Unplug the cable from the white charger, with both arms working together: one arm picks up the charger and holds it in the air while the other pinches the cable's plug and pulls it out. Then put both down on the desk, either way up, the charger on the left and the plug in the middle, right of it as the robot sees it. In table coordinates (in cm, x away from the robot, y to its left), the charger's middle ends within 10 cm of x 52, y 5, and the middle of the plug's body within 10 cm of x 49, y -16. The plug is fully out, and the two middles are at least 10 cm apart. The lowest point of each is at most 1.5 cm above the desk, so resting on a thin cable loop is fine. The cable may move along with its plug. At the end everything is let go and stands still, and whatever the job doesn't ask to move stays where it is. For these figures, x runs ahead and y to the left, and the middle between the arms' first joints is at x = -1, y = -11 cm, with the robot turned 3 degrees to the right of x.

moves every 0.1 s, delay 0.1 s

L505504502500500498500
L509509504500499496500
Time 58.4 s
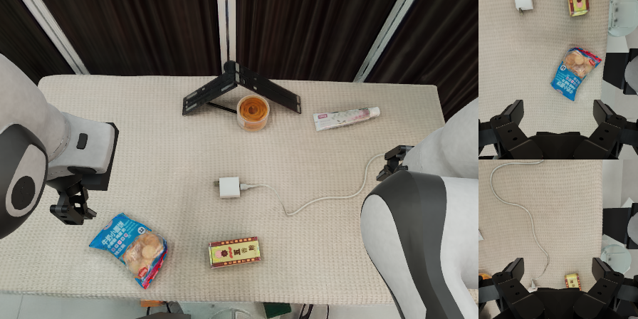C569 R564642286500600500494500400085e557559167 L440645292501600496497496400085e433558176

L518517508501498494500
L525526512501498492500
L534537515500498491500
L540544517499498490500
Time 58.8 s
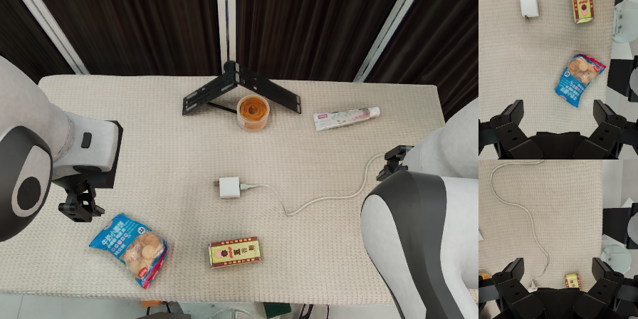C569 R564642286500600500494500400085e557559167 L444647294506600499498499400085e433557178

L547552521498498489500
L552557524498497489500
L555561526498497489500
L556563527498497490500
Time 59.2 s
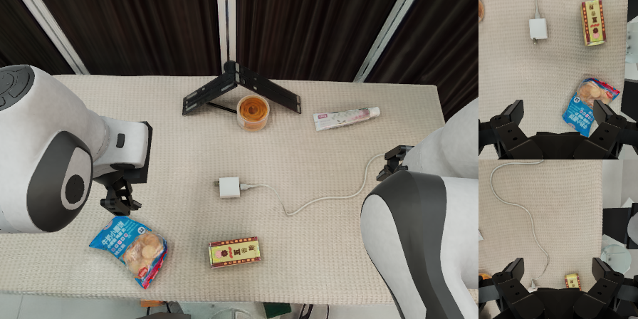C569 R564642286500600500494500400085e557559167 L457660300517599501500501400085e432553190

L556565527498498490500
L556565527498499490500
L552564526499499490500
L549563526499499491500
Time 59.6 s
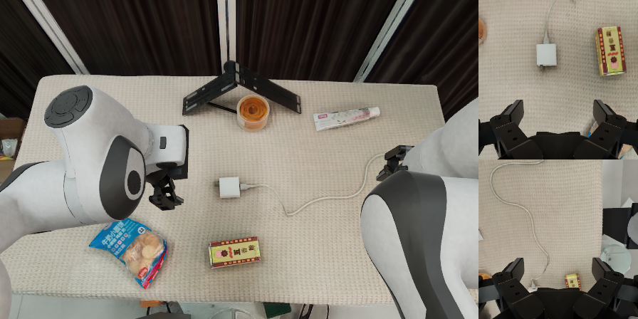C569 R564642286500600500494500400085e557559167 L473676306528596501504500400085e436550211

L542559523500499492500
L537556520500499493500
L529549516500499493500
L523543512500499493500
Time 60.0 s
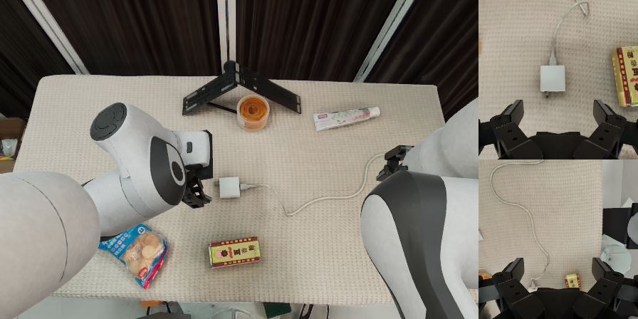C569 R564642286500600500494500400085e557559167 L486692311538593502506500400085e443553230

L516533510501499495500
L511525508501499496500
L507516507
L504510506
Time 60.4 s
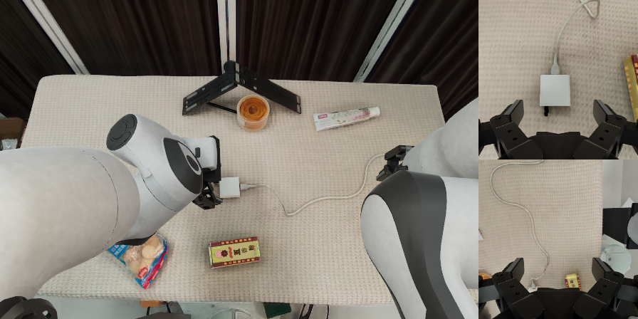C569 R564642286500600500494500400085e557559167 L491701313543590502507499400085e448557240

L502506505
L501505504
L500505503
L500506503
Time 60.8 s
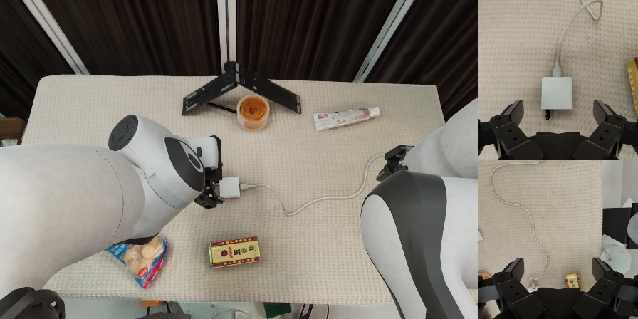C569 R564642286500600500494500400085e557559167 L492701313544590503507500400085e449558242

L500505502
L500504502
L500502501
hold
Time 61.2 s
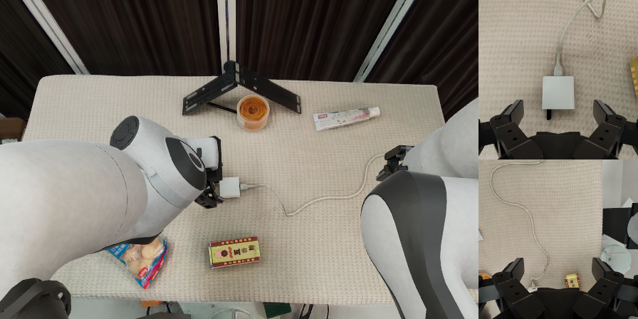C569 R564642286500600500494500400085e557559167 L492703314544590503507500400085e449558243

hold
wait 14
L504506499
L508513500
L511522500
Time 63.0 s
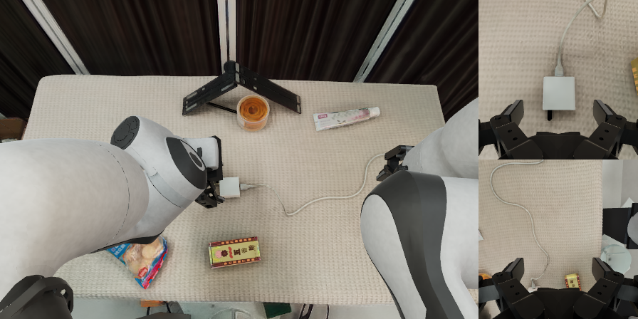C569 R564642286500600500494500400085e557559167 L492703314544590503507500400085e450559244

L513530500
L512533502499501502493
L511533505499501502493
L508526506499500501494
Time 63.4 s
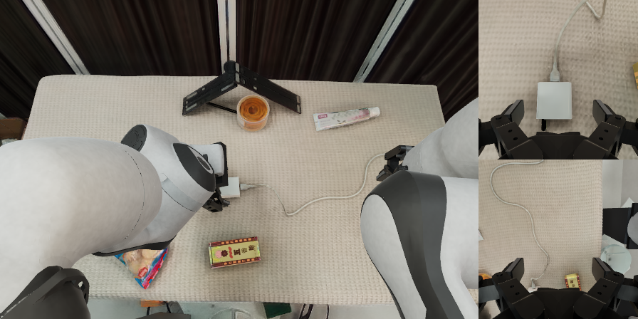C569 R564642286500600500494500400085e557559167 L495707313544589504507501400081e452560246

L506519507
R495502504500500502500 L503513506
R489505508500499504500 L502509505
R479509516500499507492 L502508505
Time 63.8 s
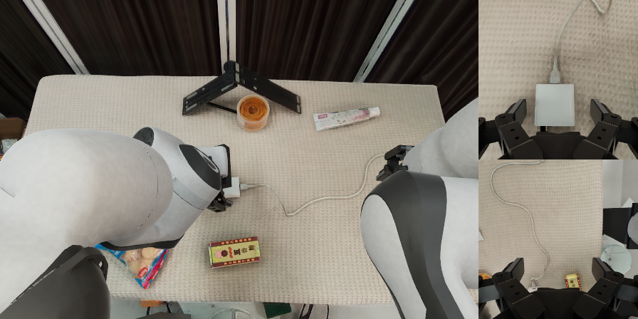C569 R563642286500600500494500400085e558559167 L496711313544590504507500400078e453563250

R469514522500499509492 L502508504
R462519528499498509488 L501508504
R460522531498498509495 L501507503
R462521531497499508500 L501505502
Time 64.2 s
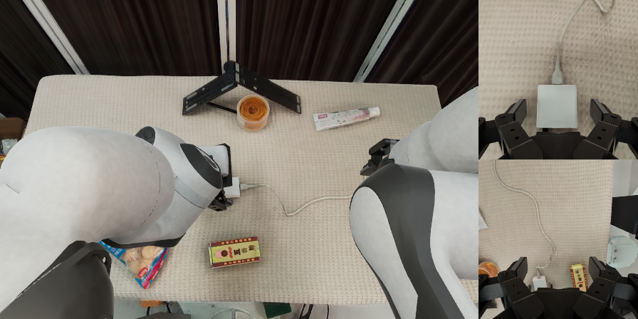C569 R556644291493600503495503400075e559557171 L497712314544590503507500400078e454563251

R461521532497499508500 L500502501500500501460
R461520533497499508500 L500500500500500500460
R460520533497499508500 L500498499500501500460
R459521534498499509492 L500498499500501500460
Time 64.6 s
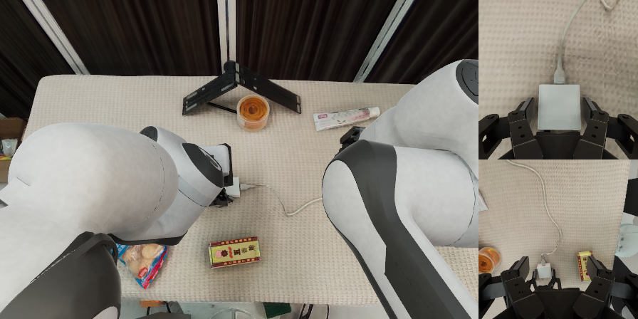C569 R546649299486599502496502400073e560553182 L497713315544590503507500400053e454564252

R458521534498499509492 L500498498500501500460
R459521534498499509492 L500498498500500500460
R459521533498498508495 L500498498500500500460
R459522534498498508500 L499498498
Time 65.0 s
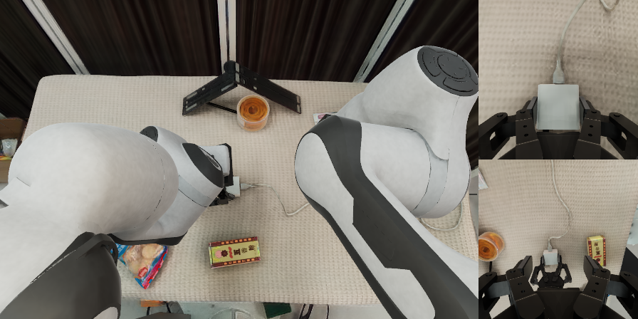C569 R534654307478598502496501400065e560551194 L497713315544590503507500400047e454564252

R459522534498498509500 L499498499
R459522534499498509500 L499492499
R459523535499498509500 L499486499
R460523534499498508500 L499481499
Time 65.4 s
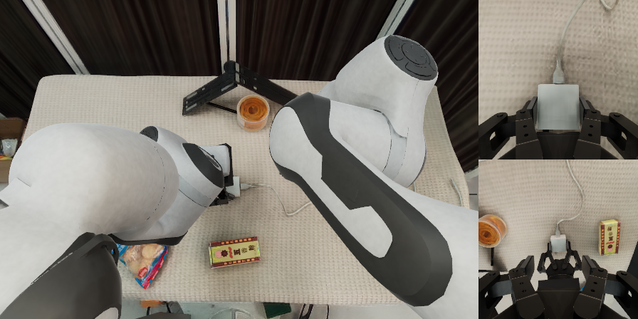C569 R523659315471596502497501400060e559550206 L497713315544590503507500400047e454564252

R459526532499498508492 L496471501499501500490
R459528531499498508492 L493464501
R460530529499498508492 L491460501
R462534525499498507495 L482461506498501499490
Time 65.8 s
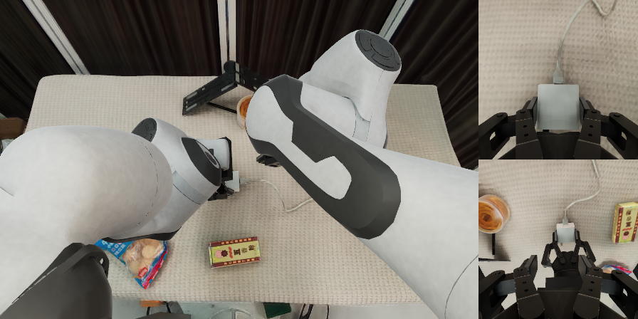C569 R512665323464593501498500400053e556552218 L496708317543590504506501400047e453562249

R465537522500498507500 L474466511498502500490
R468537519500498507500 L470472514
R477528514500498505500 L476481509
R481524511500499504500 L479486510497501499490
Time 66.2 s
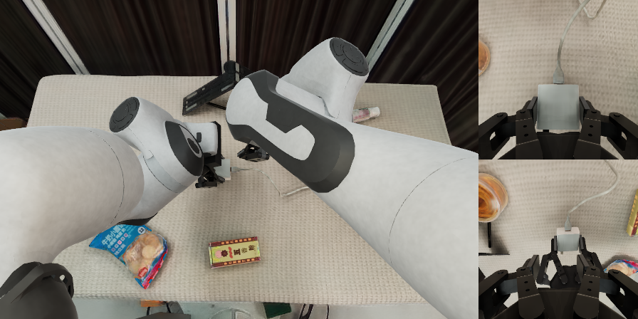C569 R503673328458591500499500400048e553555229 L490700322543590504503502400047e449559245

R484520509500499504500 L483490510497501499490
R485518507500499504500 L484491511497501500490
R486518506500499504500 L485492511
R488517505500499503500 L487493510498501500490
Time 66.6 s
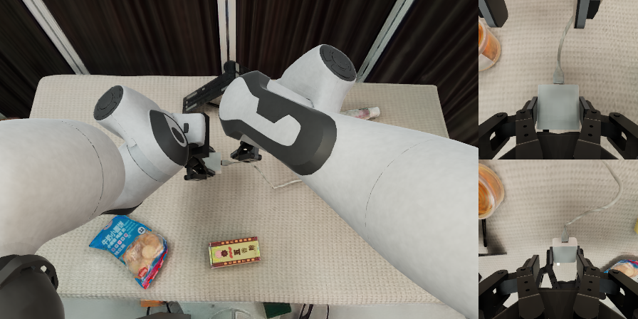C569 R499678329456590500500499400048e551557234 L485697326544590503502502400047e447558244

R489515505501500503492 L489495508
R490514505501500502492 L490496506497501500490
R491513505501500502492 L490497506497502500490
R491513504 L490497506497502500490
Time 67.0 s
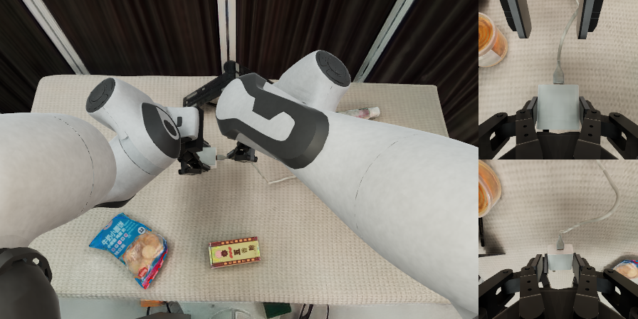C569 R498681329454589500500500400040e550558236 L482696328544590503502502400047e446558245

R491513504 L490498507497502500490
R492511504 L492499505
R493510504 L494500504
R494508504 L495502502
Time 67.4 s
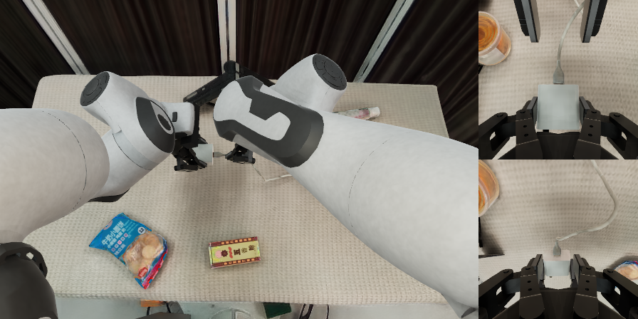C569 R497683329454589500500500400040e550558238 L480695330544590502501502400047e445558245

R494507504 L496502501
R494506504 L496503501
R495506504 L496503501
R496506503 L497502501
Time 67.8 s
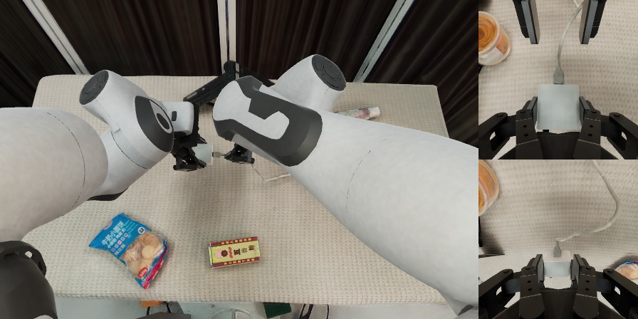C569 R496683330454589500500500400040e549559238 L480695330544590501500501400047e445558245

R497505503 L498502502
R498503502
L502500500
L503500499
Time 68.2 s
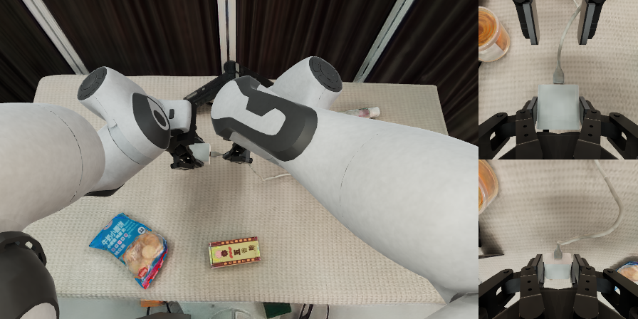C569 R495685330453588500500500400040e549560240 L478695330544590499500500400047e444559246

R501498499 L502499499
R501498499
R501498498
R501498498
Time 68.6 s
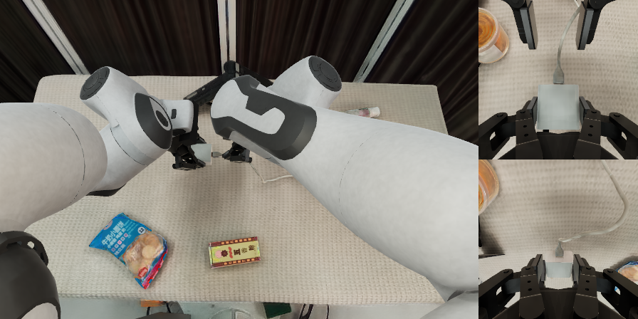C569 R495685331453588500500500400040e549560240 L479695330544590499500499400047e445559246

R501498498
R501498498
R501498498
R501498498
R501498498
R501498498
R501498498
R501499498
R501499498
R501500498
R501500498
R501501498
hold
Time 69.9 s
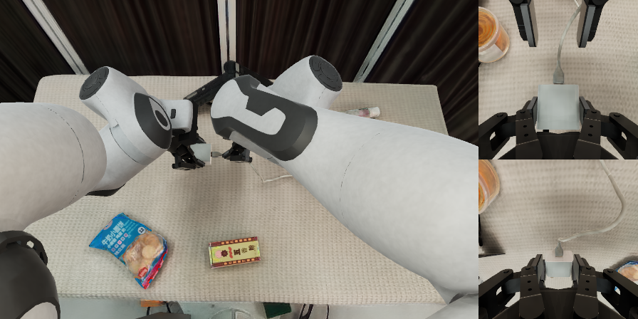C569 R495685331453588500500500400040e549559240 L479695330544590499500499400047e445559246

hold
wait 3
R497506500
R493513500
R490520501
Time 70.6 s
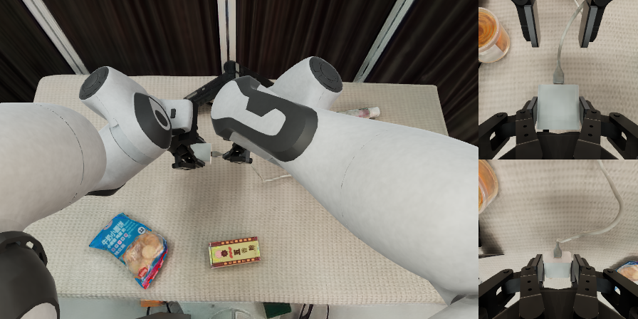C569 R495685330453588500500500400040e549560240 L479695330544590499500499400047e444559246

R486527502
R486530504
R486531505
R488527507
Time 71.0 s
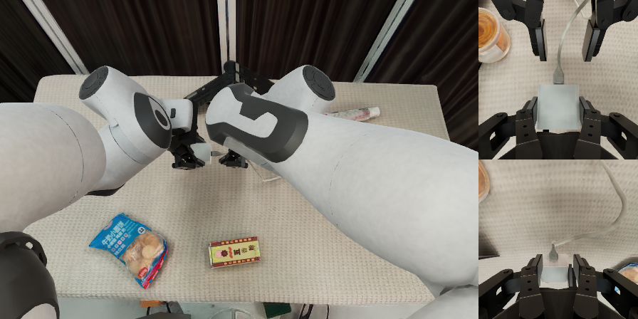C569 R492689328453588500500500400040e548561242 L479695330544590499500499400047e444559246

R489522508
R491515510
R492510511
R493508511
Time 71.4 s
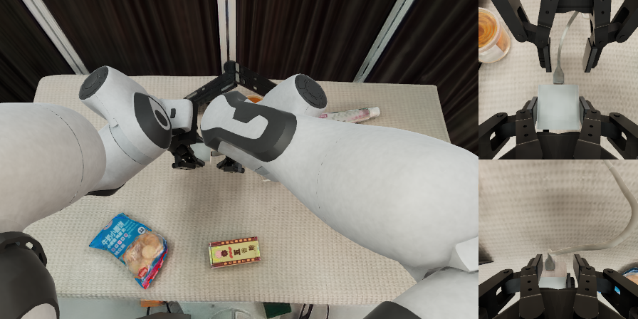C569 R491694328453589500500499400040e546562244 L479695330544590499500499400047e444559246

R493507511
R494508509
R496507506
R498505503
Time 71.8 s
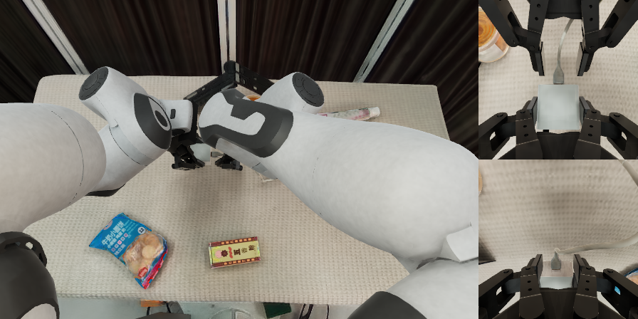C569 R490695330453588500500500400040e546564246 L479695330544590499500499400047e444559246

R499502501
R500498500500500500460
R500496499500500500460
R501496498500500500461
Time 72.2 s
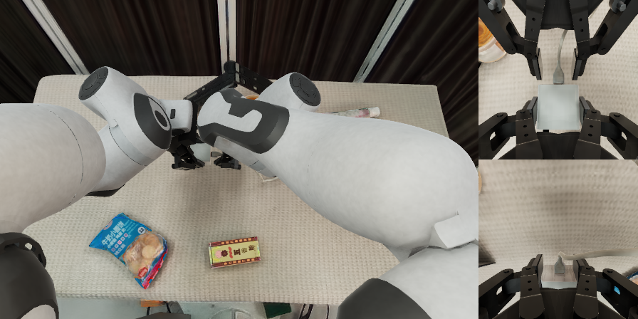C569 R489697331453588500500500400031e545565248 L479695330544590499500499400047e444559246

R501497498500500500476
R502497498500500499487 L502500498
R502497498500500499486 L502500498
R502497498500500499486 L502500498
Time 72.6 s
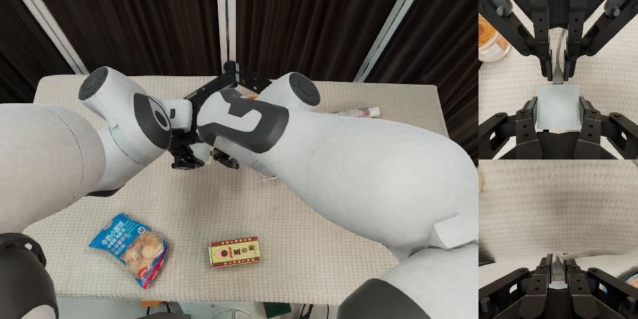C569 R489696331453588500500500400014e545565248 L479695330544590500500500400047e444559246

R502497498 L502500498
R502497498 L502500498
R502497498 L502500498
R502497498 L501501498
R503498498 L499501498
R503498499 L497501499
R505499499 L495502499
R507499500 L492502500
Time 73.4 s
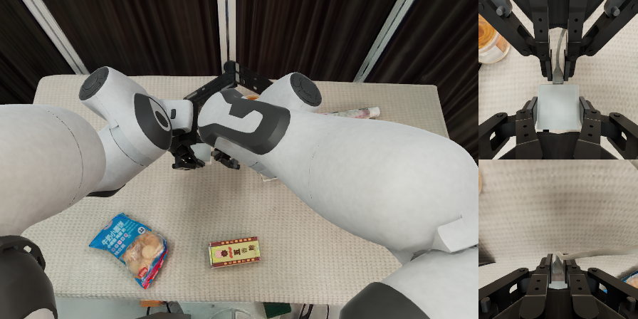C569 R490696330453588500500500400014e546564247 L479695330544590500500500400047e444559246

R509499500 L490502500
R511499500 L487502500
R513499500 L484502501
R516500501 L482503501
R518500501 L479503501
R520500501 L476503502
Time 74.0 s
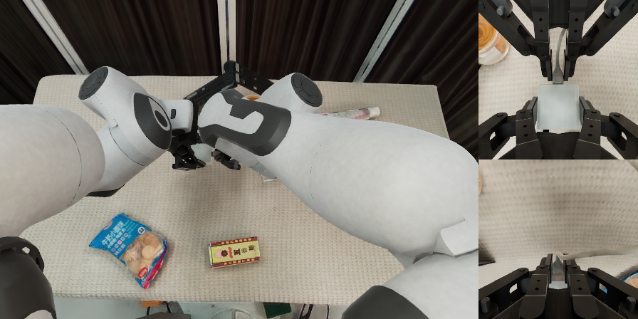C569 R490696330453588500500500400014e546564247 L480694330544590499499499400047e444558245

R523501502 L473504502
R526501502 L470504502
R530502502 L466504503
R534502502 L462505503
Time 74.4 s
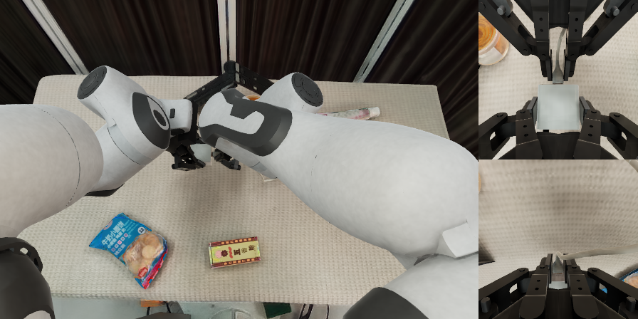C569 R490695330453588500500500400014e546564246 L479694329545589499499499400047e444558245

R540502503 L457505503
R546503503 L451506504
R551504504 L446507505502499503490
R555505505 L443508506502499503490
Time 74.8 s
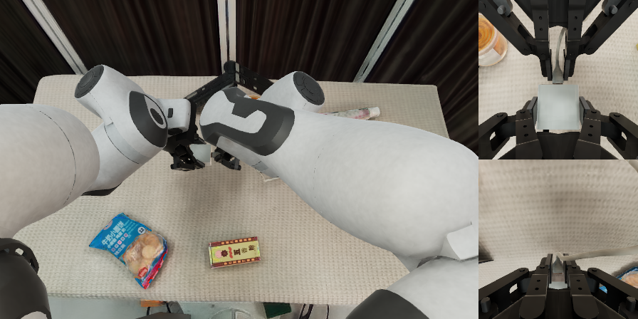C569 R490694329452588498501499400014e546563246 L479693329546589497499498400047e444558245

R558506506 L440509506503498504490
R559507506502501498490 L437510507503498504490
R562508506502502498490 L434511507503498504490
R565509507502502497490 L431511507503498505490
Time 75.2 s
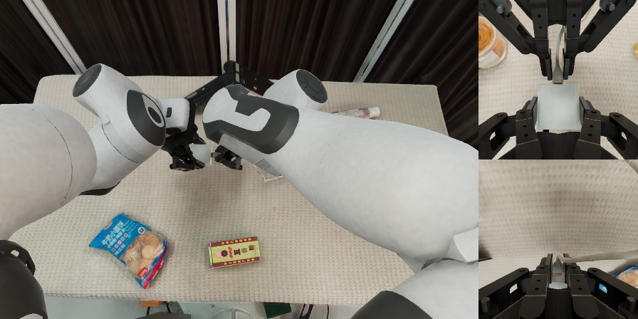C569 R490693328451587497502498400014e547563245 L479692328547588497498497400047e443558244

R567509507502502497490 L428512508503497505490
R567510508502503496490 L429512508503497505490
R564509507502502497490 L433511507503497504490
R536506500 L462506505
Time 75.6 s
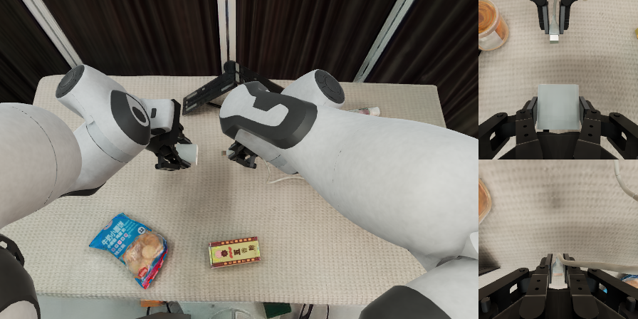C569 R502695331453588500500500400014e549563245 L467694329545589498499498400047e441558244

R510503495 L487502505
R499503493 L498500506
R498503494 L499500506
R500503495 L497500506
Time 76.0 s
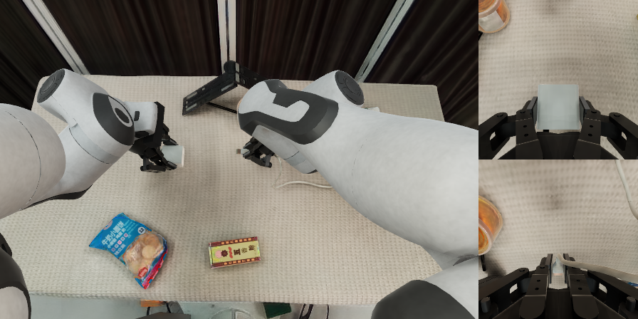C569 R507695331453588501499500400014e551562245 L462695328544590499500499400047e440558245

R502503497 L496500506
R503502499 L496500506
R503501501 L496501505
R502500501 L497501503
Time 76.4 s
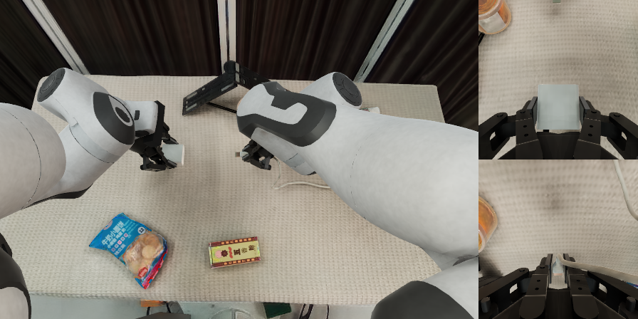C569 R507696330453588499501500400014e551562245 L462695329544590500500500400047e440558245

R502500502 L497502502
L498502501
L498502501
L499502500
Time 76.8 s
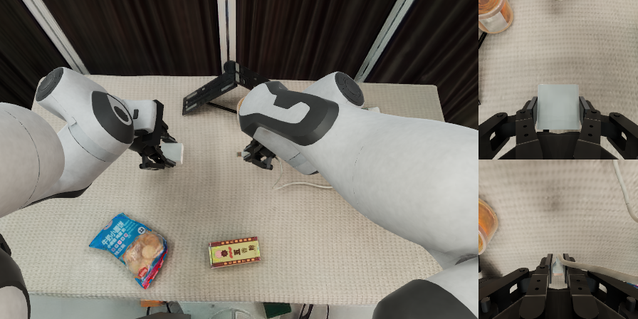C569 R508696330453588499501500400014e551562245 L461695330544590501500500400047e439558245

R498500501 L500502500
R498500501 L500502500
L501502500
L501502500
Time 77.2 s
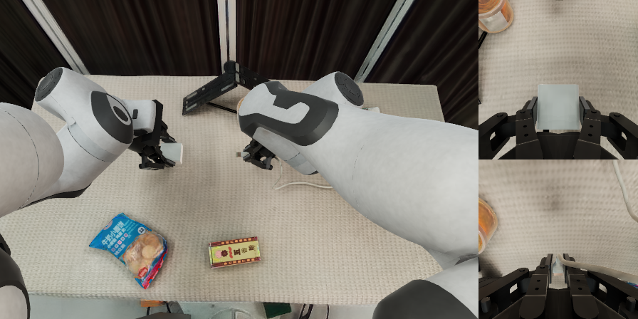C569 R507696330453588499501500400014e551562245 L461695330544590501500500400047e439558245

L501502500
hold
hold
hold
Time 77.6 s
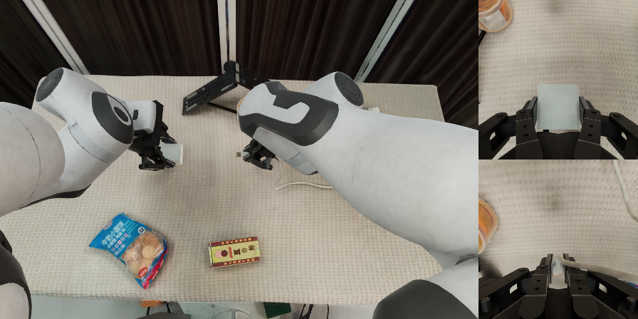C569 R507696330453588499501500400014e551562245 L461695330544590500500500400047e440558245

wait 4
R500509501 L501508500
R500518501 L501517500
R500530501 L501529500
R500540501 L501538502
R499544503 L502540503
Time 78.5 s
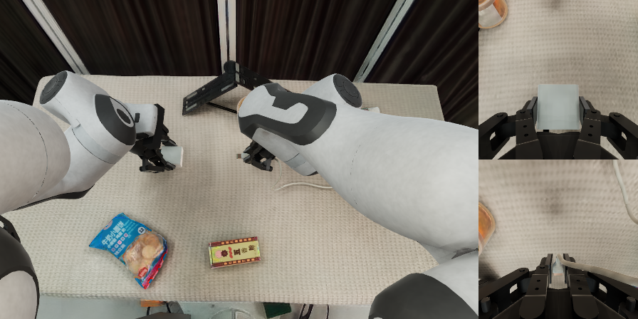C569 R508699329454589498502499400014e551563247 L461699329543590499499500400047e440560248

R498543505 L502539504
R497535506 L502531505
R497527507 L501523506
R497517507502502501490 L501512506501497499490
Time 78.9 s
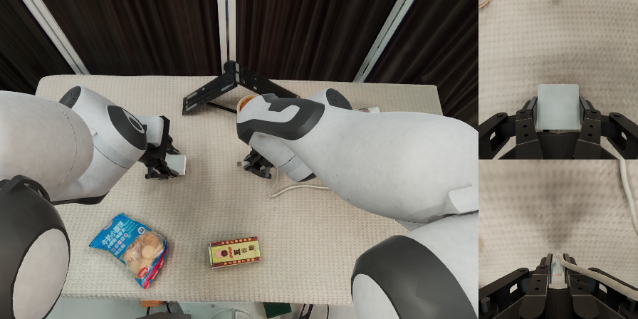C569 R508710329454589497502498400014e550568253 L461711328543590498498499400047e442564256

R497509507502502501490 L501504506502497499490
R498504506502502501490 L501499506502497498490
R498503505502502501490 L501498504502497498490
R498503504 L501499503501497498490
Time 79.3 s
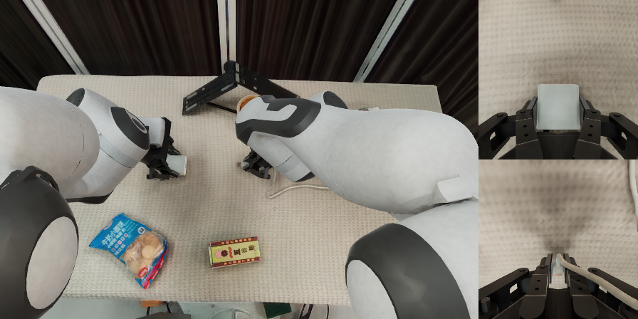C569 R508712329454589498502498400014e550570256 L461713329542591498498499400047e442566258

R498503503 L501499503501497498490
R499504502501501501531 L501499502501498499530
R499504501500501500531 L501500502501499499530
R500503501500501500531 L501500501501500500530
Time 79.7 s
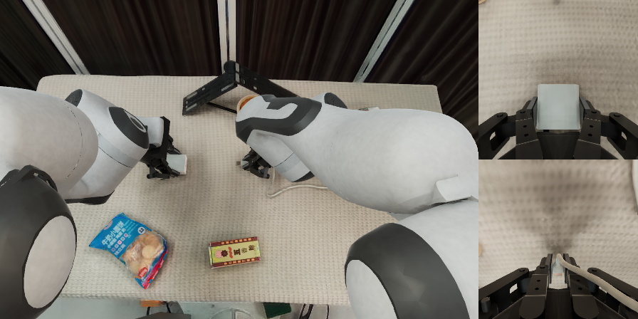C569 R507712330453588499501500400018e550570256 L461713330544590499500499400051e442566258

R500502501500500500521 L500500500500500500521
R499500501500500500510 L500500500500500500508
hold
hold
